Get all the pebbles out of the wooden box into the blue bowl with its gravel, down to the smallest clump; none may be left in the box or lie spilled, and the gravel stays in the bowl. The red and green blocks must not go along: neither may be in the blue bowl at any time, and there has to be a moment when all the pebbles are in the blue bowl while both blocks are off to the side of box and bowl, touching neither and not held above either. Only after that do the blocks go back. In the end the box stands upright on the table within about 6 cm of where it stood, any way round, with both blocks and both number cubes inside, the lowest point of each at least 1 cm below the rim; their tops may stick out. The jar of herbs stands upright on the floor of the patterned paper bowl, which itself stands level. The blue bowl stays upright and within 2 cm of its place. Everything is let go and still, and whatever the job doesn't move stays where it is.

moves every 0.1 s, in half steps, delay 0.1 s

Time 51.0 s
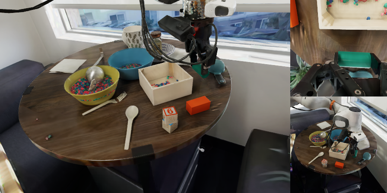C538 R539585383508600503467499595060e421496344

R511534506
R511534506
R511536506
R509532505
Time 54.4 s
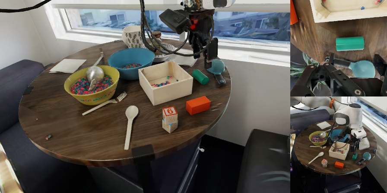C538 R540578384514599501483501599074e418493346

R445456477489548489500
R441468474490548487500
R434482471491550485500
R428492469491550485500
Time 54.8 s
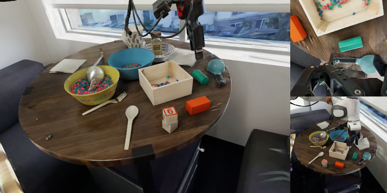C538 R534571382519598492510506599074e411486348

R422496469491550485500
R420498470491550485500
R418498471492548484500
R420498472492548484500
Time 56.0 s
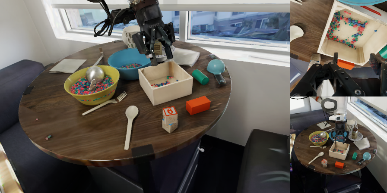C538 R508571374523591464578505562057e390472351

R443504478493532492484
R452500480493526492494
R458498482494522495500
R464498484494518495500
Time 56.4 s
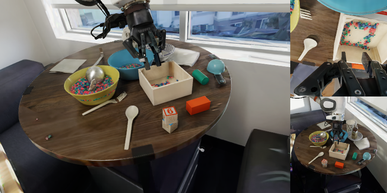C538 R500573371520589458589502545036e386471351

R467498487494514495500
R469496488495512496500
R469496488495512496500
R469496488494512498500
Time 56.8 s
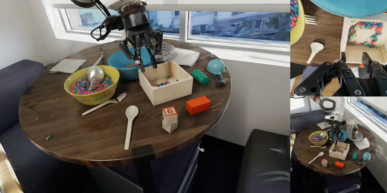C538 R497574370518588455593500537036e385470352

R475494490496508499500
R481492492
R486492492
R488492493
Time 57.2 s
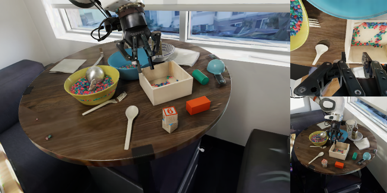C538 R496574370517587454595499532036e384470352

R488492493
R490494497
R491496498
R494498501
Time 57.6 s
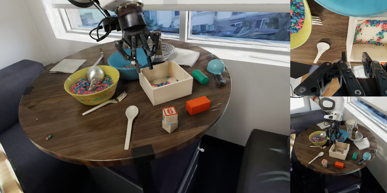C538 R494573369517587453594500533036e384469351

hold
hold
hold
hold
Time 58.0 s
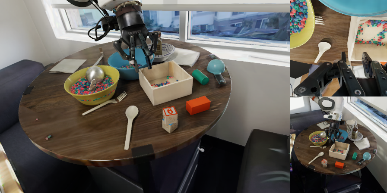C538 R494573369517587453594500534036e384469350

hold
hold
R504500498
R504500498
R504500498
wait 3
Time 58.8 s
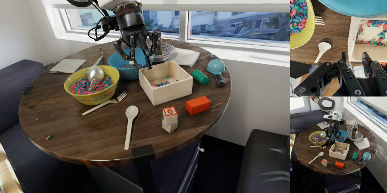C538 R494573369517587453594500533036e384469350

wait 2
R503508502
R503518502
R505538504
R505560504
R506572502
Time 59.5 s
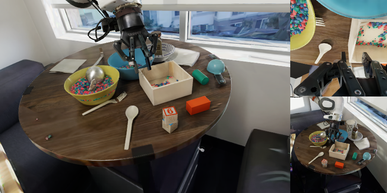C538 R493575369516587452594501534036e384470351

R508578503
R509566505
R508552506
R508534509504502498500
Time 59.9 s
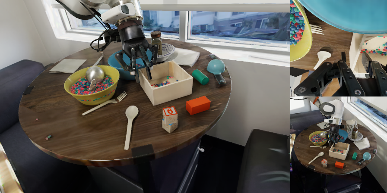C538 R493583368517585450594502534036e386472354

R505524509507502498500
R505518509507502498464
R505516509507502498464
R505516509507502498467
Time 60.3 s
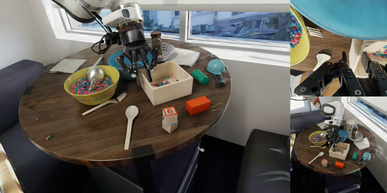C538 R494584368517585450594501534024e386473355

R505516509506502499477
R503514505506502499486
R503512502503502500494
R505504497503502500495
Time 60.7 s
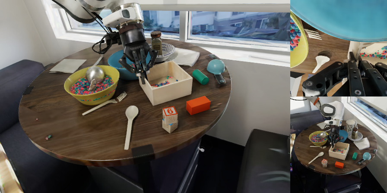C538 R494584369517586452594500533006e386473355

R506496492503500500495
R510468485
R511440476
R511406476505498504495
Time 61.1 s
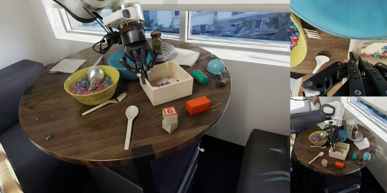C538 R495583368517586452595499532006e386472354

R506376479508496509495
R501364483518492519495
R498366483526490528495
R496378482536488536495
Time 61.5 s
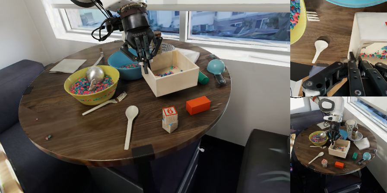C538 R497569366513590458595501533006e386468348

R498388480539488541495
R493400489542484541495
R490410503542482541495
R482424516543480536495
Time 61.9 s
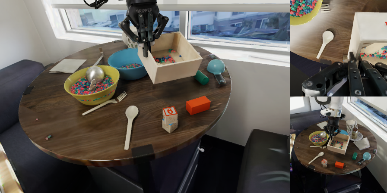C538 R498556362497598479592511537006e388466340

R475434529542478533495
R470444535544478532495
R466448537544476532495
R465454541545476530495
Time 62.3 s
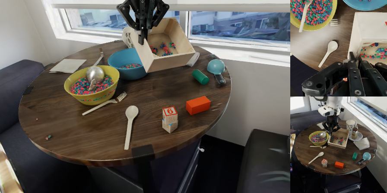C538 R494549366482598501587515547006e391466336

R464458543545478530495
R459472555546480529495
R454482565546482529495
R449492574546482529495
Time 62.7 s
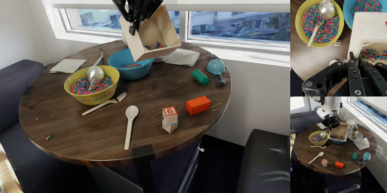C538 R488545374468592523581514557006e394467334

R444494578549482528495
R442496577549484528495
R442498574549486528495
R441504565551488530495
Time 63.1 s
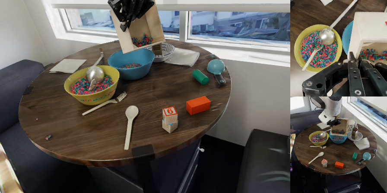C538 R480545386455579542576510564006e397468334

R441508558551490530495
R443514549551492532495
R444518542550492534495
R449520536550494534495
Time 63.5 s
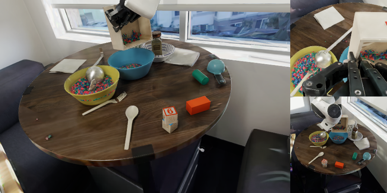C538 R473548394443559557573505568006e402471335

R454520533550494534495
R468518521548496536495
R480514510548496536495
R497510495546496536495
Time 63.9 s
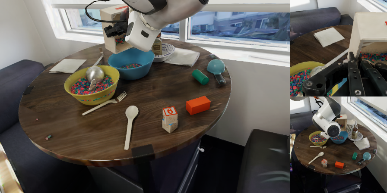C538 R468553398436537567573503568006e408476336

R506506487542494533495
R512500484535494527495
R516496487530492524495
R513494490526492518495
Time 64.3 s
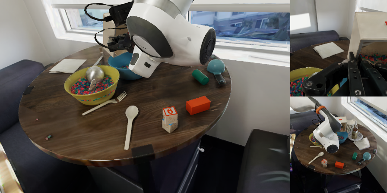C538 R469557396433511573574502567006e418486334

R512492491525492517495
R509492492523492516495
R507492491522492515495
R507492491520492513495
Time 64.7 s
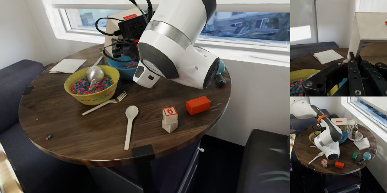C538 R471557395432500574574502568006e423492333

R503490492515492510495
R502488494511492506495
R500486497508492503495
R497484498506492502495
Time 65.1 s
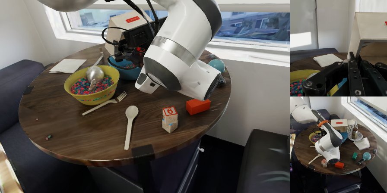C538 R472559395432493573573502568006e426496332

R497482498504494501495
R497484498504494501495
R497488498504496501495
R498494499
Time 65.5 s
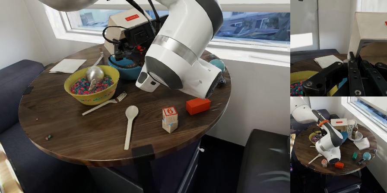C538 R471557395431492572572500570006e426496332

hold
hold
hold
hold
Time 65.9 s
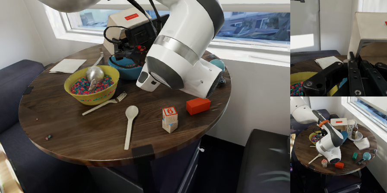C538 R471557394430491571571500570006e426497333

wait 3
R499496502495500496495
R496494505492500494495
R490490510482500484495
R483486515474500475495
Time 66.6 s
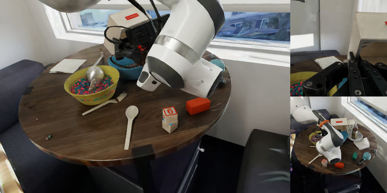C538 R472556395430492571571500570006e426496333

R474484520462500465495
R464480523455500460495
R462474519451502459495
R464472510451504459495
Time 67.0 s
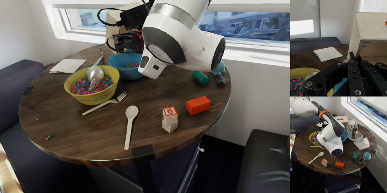C538 R471554399430515569570498571006e419488335

R479472491450504460495
R490474474450506463495
R507476459449506465495
R517476452450506466495
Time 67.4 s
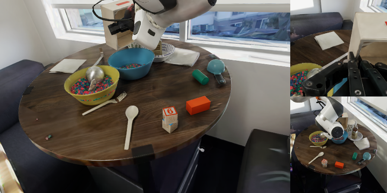C538 R471549399434539564569500572006e409478336

R525478446449506465495
R533478442449506465495
R542482437448508466495
R549484432448508466495
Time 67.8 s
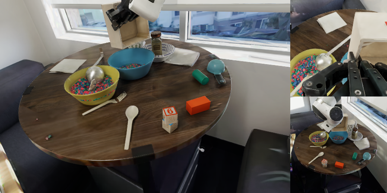C538 R475546392443563553571506570006e403472334

R555490424446510468495
R559494419445510467495
R560494417446510468495
R560494420446510468495
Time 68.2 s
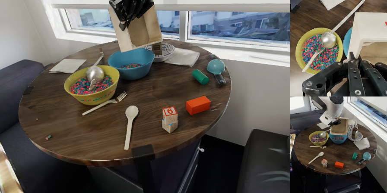C538 R484544381456583534575513565006e399469334

R555496427449512468495
R553500432449512468495
R546508442450514466495
R540514450450514466495
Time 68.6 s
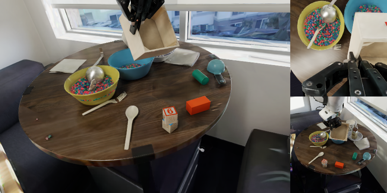C538 R492545371469594514580518557006e397469336

R533520458452514464495
R527524460453514466495
R518532464454514464495
R513538467454514464495
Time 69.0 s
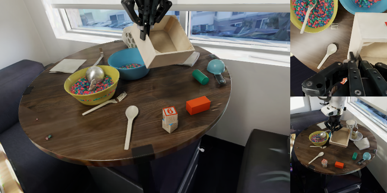C538 R498550367484598492587518546006e395469339

R503548477457510461495
R494558488460508461495
R488564496463506460495
R483568499463504460495
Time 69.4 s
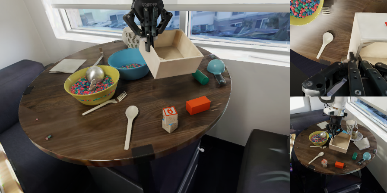C538 R499559366499595470593512536006e391468343

R484572498468502462495
R487576497470500466495
R495580493480498474495
R502584491486498482495
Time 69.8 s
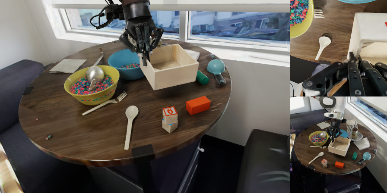C538 R496571367511589455595504531006e388469347

R506578492493496487495
R509572495495494491495
R507550498496494492495
R507534501498494493495
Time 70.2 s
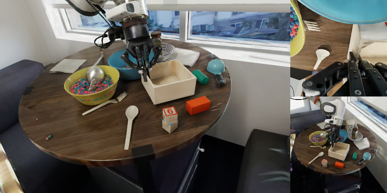C538 R496583367513587452595502530006e389472352

R505514504499494494495
R505504504501492496495
R503504502501492496531
R503504502501492496531
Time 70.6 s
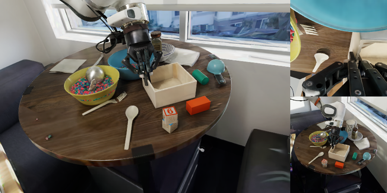C538 R496584367513586451595502530007e390473353

R503504502501492496529
R502504501501492496519
R500492500500494497510
R497478498
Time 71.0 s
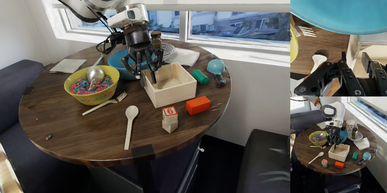C538 R497585367516587452595500532036e390473353

R498450496
R498426496
R495420496
R491424495
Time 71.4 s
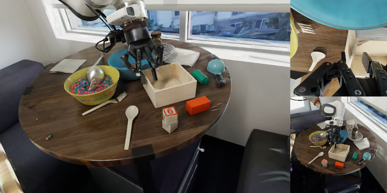C538 R498580368518586453594499533036e388472352

R489444494
R489462491
R492474491
R492480491
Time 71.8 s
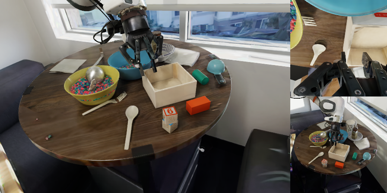C538 R498575368518587454595498532036e387470350

R492482491
R492482491
R494482495
R495484496
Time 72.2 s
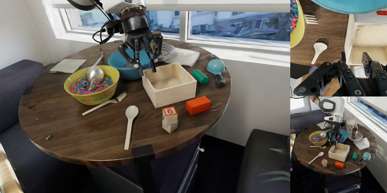C538 R497575367517586453595499532036e387470349

R498490499
R498496499
hold
hold
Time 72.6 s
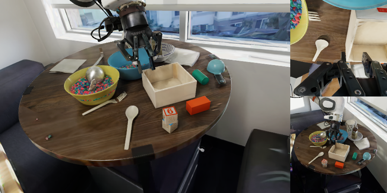C538 R496572367516586452594500533036e387469348

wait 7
R508502503504500501500
R515500507510502503500
R536494513522502507500
R555488523535504510500
R579486532546506513500
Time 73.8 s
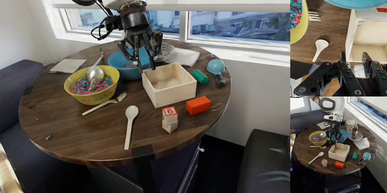C538 R497572367514588455595501533036e388469348

R596488540553506514500
R605498545556506516500
R608506547556506516500
R607514549553508516500
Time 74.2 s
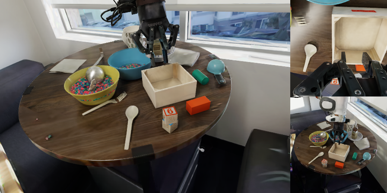C538 R509569371506598482596500530036e396472345

R604516552552508518500
R606518553554506519500
R608516554555506518500
R606522550555506518514
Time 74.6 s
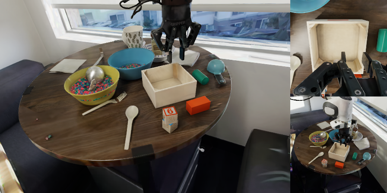C538 R521570376496600508597501526036e408481343

R598528544550506514514
R584528538543504513512
R570530534535504510500
R558526533531502509500
